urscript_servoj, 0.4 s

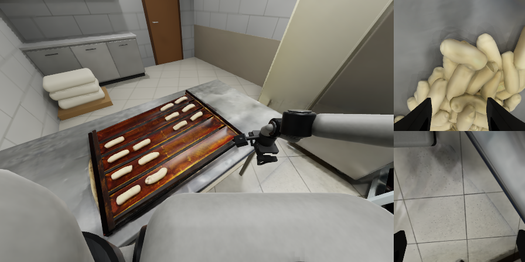R joints -55 74 -73 -140 -7 57 -57, 361 -192 123, 3 -2 -100, 100 -1 3, 89. L joints -86 114 -106 -93 -9 -5 -60, 106 588 152, -19 15 -97, -92 -38 12, 44. Torso joints 680. Base. Camera 64 59 568, 69 0 -72, 0 -100 0
servoj([-0.9519, 1.2899, -1.2817, -2.4509, -0.1219, 0.9973, -1.0029]) # right
rq_move(2) # right
servoj([-1.5012, 1.9878, -1.8567, -1.6148, -0.1655, -0.0879, -1.0416]) # left
rq_move(130) # left
set_torso([0.680])
set_base([0.000, 0.000, 0.0000])

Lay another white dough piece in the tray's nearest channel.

servoj([-1.4491, 1.9316, -1.8435, -1.4128, -0.1791, -0.2526, -0.9808]) # left
rq_move(128) # left
set_base([0.000, 0.000, 0.0006])
